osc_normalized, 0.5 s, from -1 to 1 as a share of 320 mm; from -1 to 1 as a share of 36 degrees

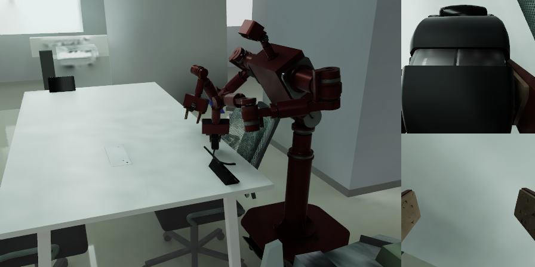R 329 -416 123, 25 0 -97, 64 -75 17, 74. L 290 -146 87, -17 -46 -87, -94 35 0, 43. Camera 1042 1675 839, -32 -88 -34, -94 34 0

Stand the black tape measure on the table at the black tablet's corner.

[0.000, 0.000, 0.000, 0.000, 0.000, 0.000, -1.00, -0.016, 0.046, -0.011, 0.009, 0.031, 0.002, 1.00]
